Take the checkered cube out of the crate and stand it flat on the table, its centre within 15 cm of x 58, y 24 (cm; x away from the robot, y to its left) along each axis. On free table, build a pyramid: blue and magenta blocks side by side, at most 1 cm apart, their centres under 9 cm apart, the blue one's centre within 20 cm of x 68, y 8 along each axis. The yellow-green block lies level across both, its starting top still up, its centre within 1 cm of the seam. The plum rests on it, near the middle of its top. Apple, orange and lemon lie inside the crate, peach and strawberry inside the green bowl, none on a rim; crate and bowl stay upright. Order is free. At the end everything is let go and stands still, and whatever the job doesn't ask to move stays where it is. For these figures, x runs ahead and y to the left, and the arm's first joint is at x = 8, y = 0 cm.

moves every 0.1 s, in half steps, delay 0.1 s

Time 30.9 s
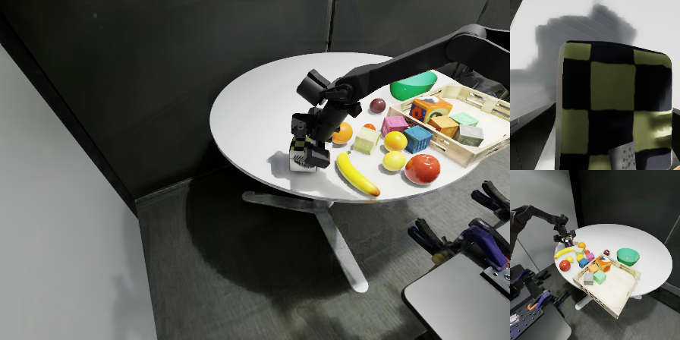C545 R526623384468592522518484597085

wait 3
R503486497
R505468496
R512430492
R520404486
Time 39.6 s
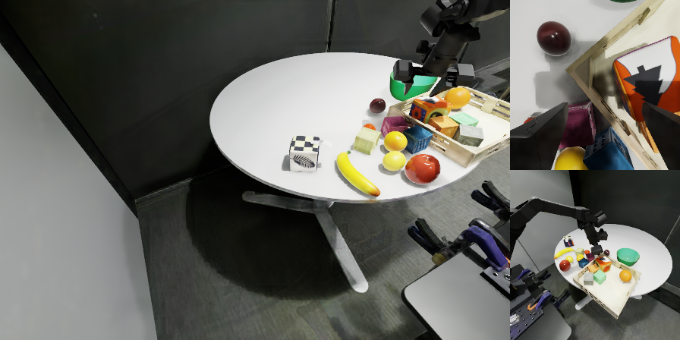C545 R606604416502597526595506470061

R366528456491528495500
R383538465495520498500
R401548475497512499500
R443546491499506498500
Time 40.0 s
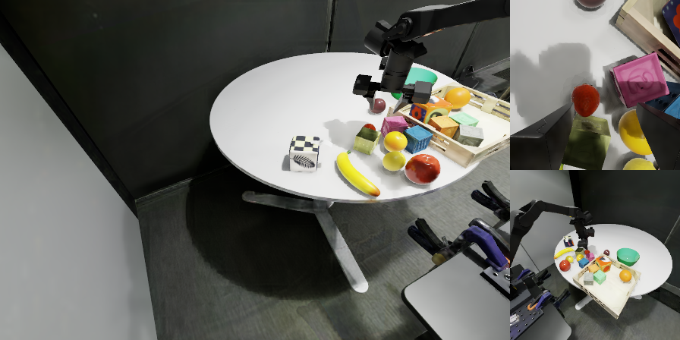C545 R582612409508597521590502456055

R477538502
R495522504
R502508504
hold
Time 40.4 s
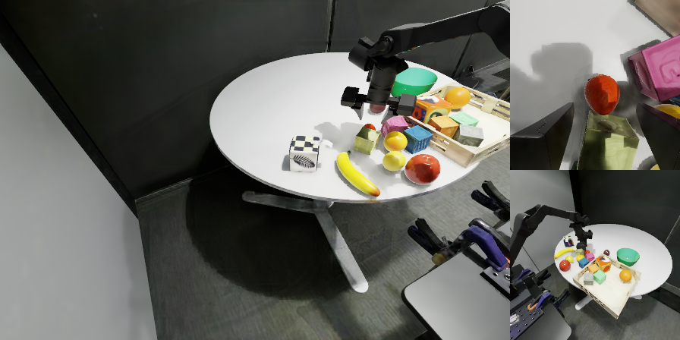C545 R579617409509597521589501455055

hold
hold
R502512505
R503528507
R506540508
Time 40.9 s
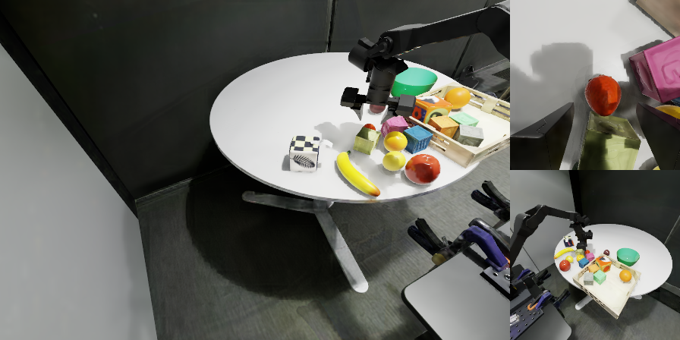C545 R579619410509597521589501455055

R504546509
R504536509
R505528506
R501512502498500501460
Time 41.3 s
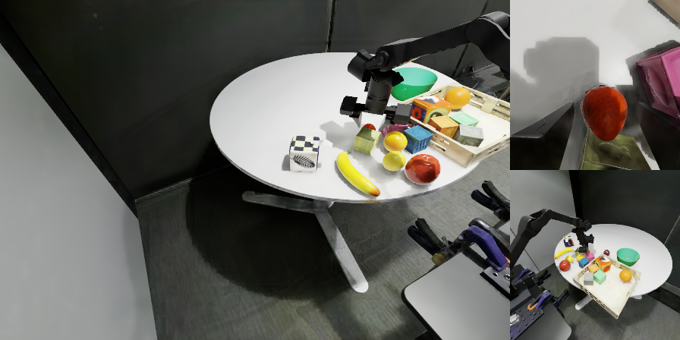C545 R580626411510597521589501455055

R499504498498500501460
R497500499500500500460
R498500501500500500463
R500500500500500500464
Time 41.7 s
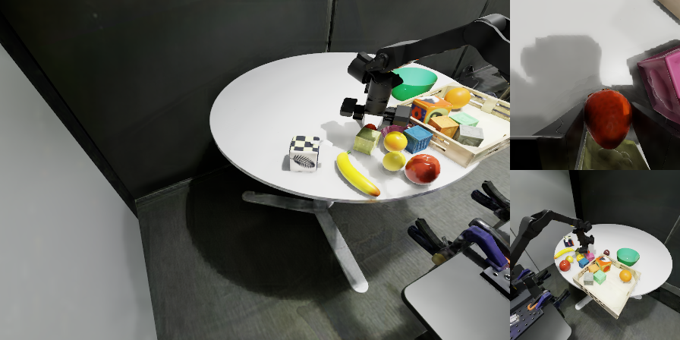C545 R580627411509597520589501455036

R500500500500500500464
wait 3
R500482500
R500464500
R513430509503498501490
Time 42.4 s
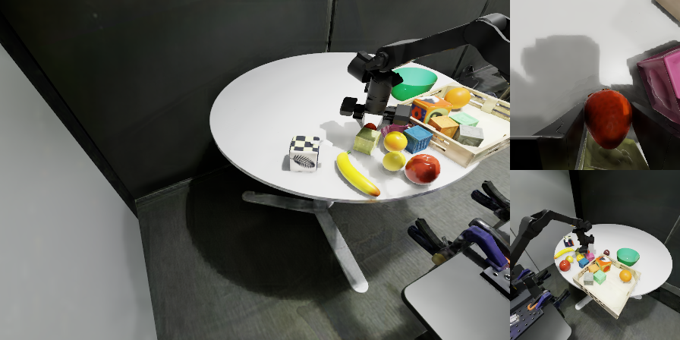C545 R580624411510597520589501455036

R524404520
R551404545511490504490
R570416567518484505490
R587440579523478503490
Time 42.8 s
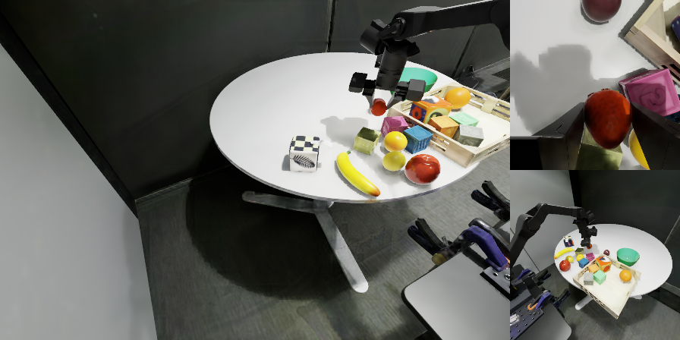C545 R589606420505596527592506461036

R589452585527476501490
R590464586530474497490
R588472587530474493490
R591480588533478490490
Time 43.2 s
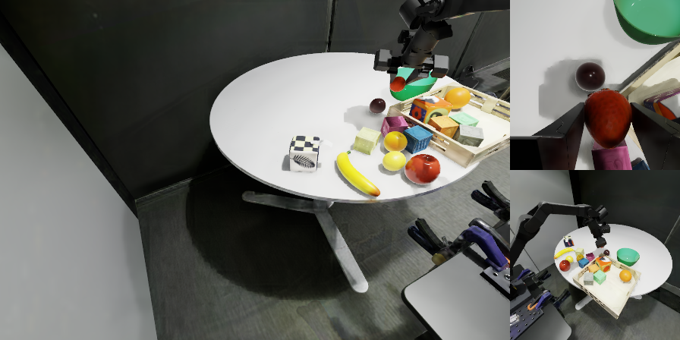C545 R607599438499589546597512479036

R591486588534478487490
R591504588530480484490
R589516589528482480490
R570536571519488485490
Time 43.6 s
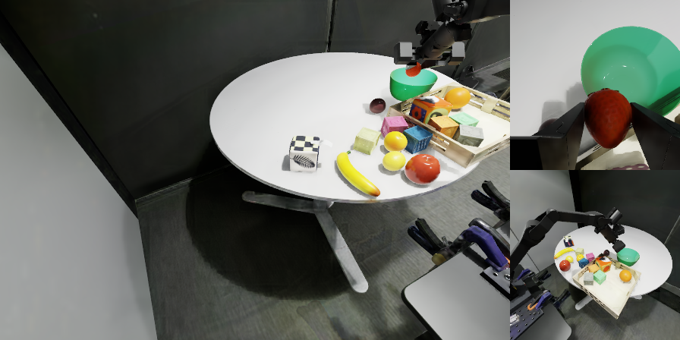C545 R626599456500577564600504495036

R550554552511492491490
R526556528505496496490
R510554513
R504542505
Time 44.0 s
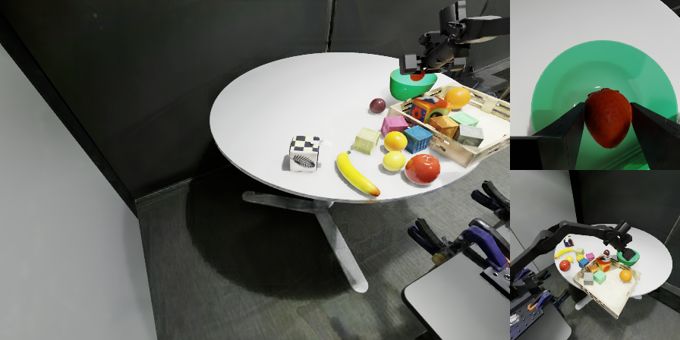C545 R633609462501574567600501498036

R499532503498500501490
R500524500
R500518500496500500490
R500512500497500499516
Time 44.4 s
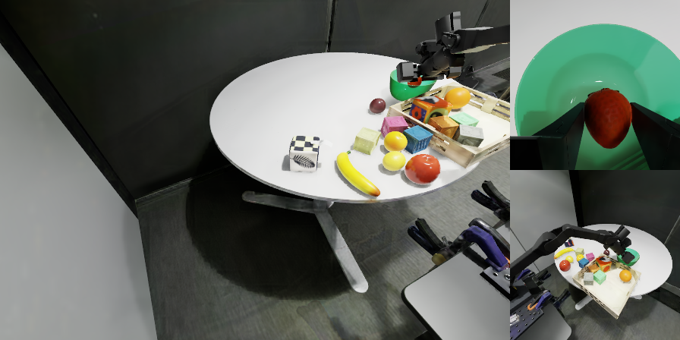C545 R633615462500575567600501499036

R500504500500500500516
R500502500500500500515
hold
hold
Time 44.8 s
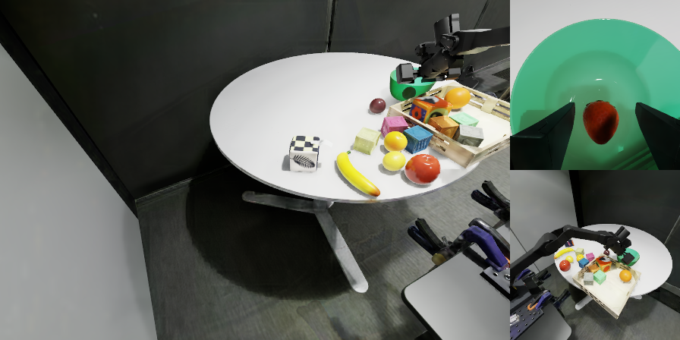C545 R633616462500575566600501499050

hold
hold
hold
hold
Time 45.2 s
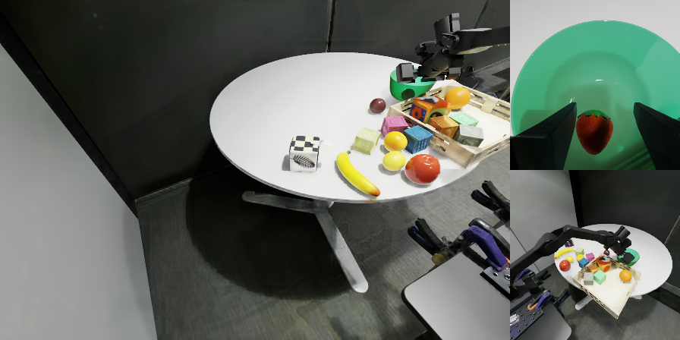C545 R633616462500575566600501499050

hold
hold
R499480498503500501500
R499460498504500500500
R487430471503502503500
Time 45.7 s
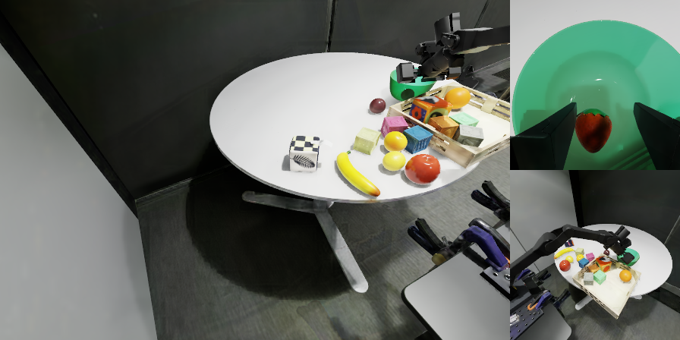C545 R633613462500574567600501499050

R471414447502504505500
R451442412492516517505
R439474391484526527505
R439504385476536533509
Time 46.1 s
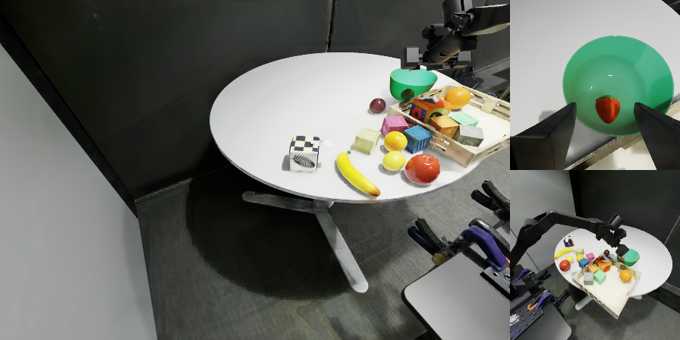C545 R624600447499577564599511488054

R441512390474542534506
R442512392476548533509
R441514390474550529506
R441520390474550525509
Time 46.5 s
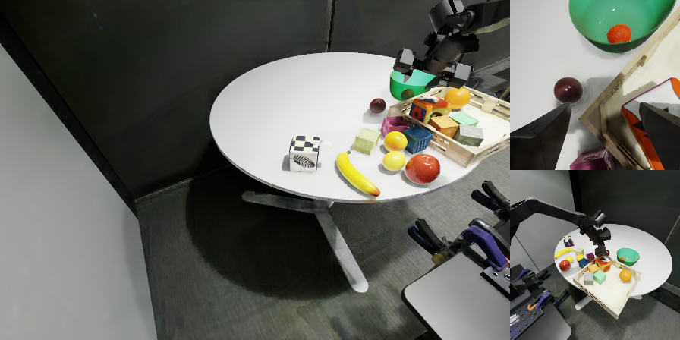C545 R612602425500587549586525455064

R441522390475552522506
R440526389479552516509
R438526388480552514506
R442530397486540508500
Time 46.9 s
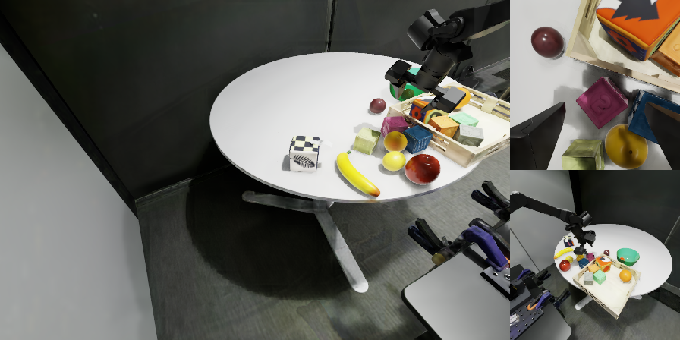C545 R599606403506594534561524424073

R448534405491528504500
R466534441496514500500
R481530469498506501500
R494516492
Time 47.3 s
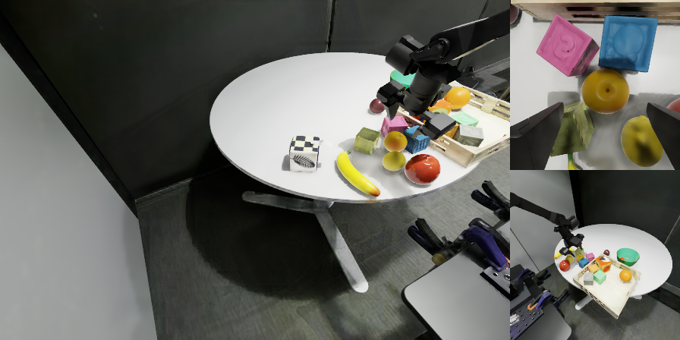C545 R592612389509595529550521416073

R498506496
hold
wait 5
R501516506
R501530513
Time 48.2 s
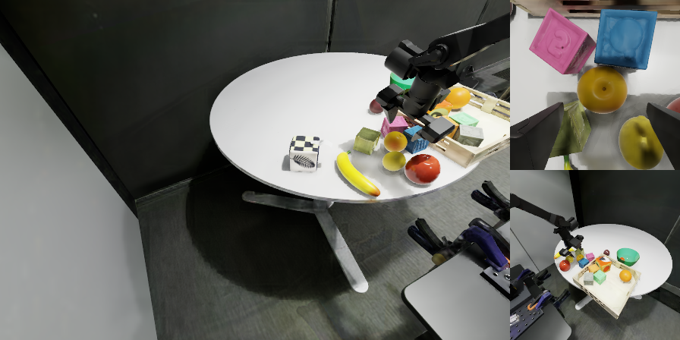C545 R592613389509595529550521416073

R505544515
R505550515
R503540512
R502528510
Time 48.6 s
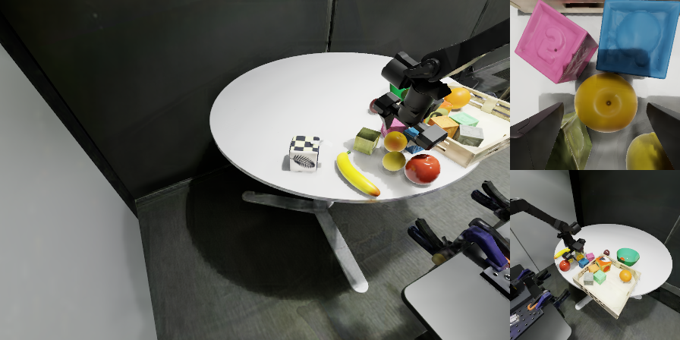C545 R592621392509595529549521416073

R502514505499500498460
R500506500499500498460
R498500501500500500460
R500500500500500500460
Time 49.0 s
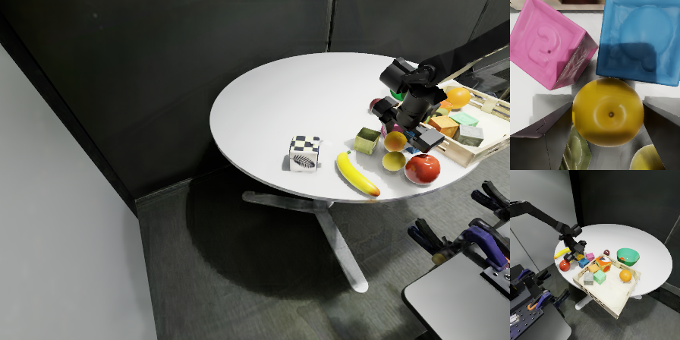C545 R593624392509595529550521416055

R503500501500500500460
R500500500500500500460
R497482497
R491462495
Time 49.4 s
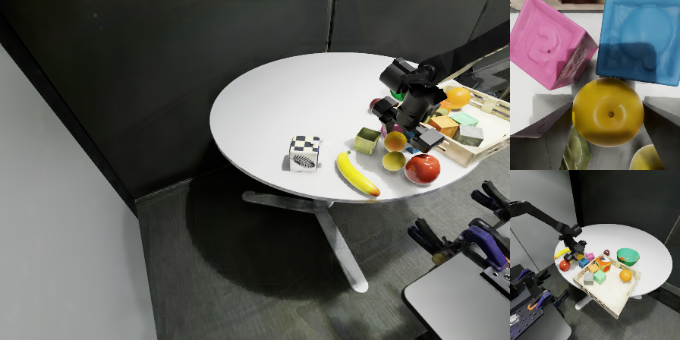C545 R593624392509595529550521416055

R493420510503496501490
R497390523504494500490
R521392561510482498490
R541410591515472495490
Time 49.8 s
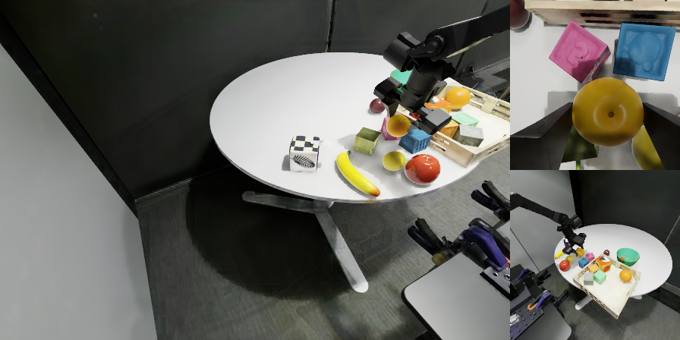C545 R592605397508594532554523419055

R556438609521462493490
R559458610524456489490
R561474611526456484490
R562478612528456480490
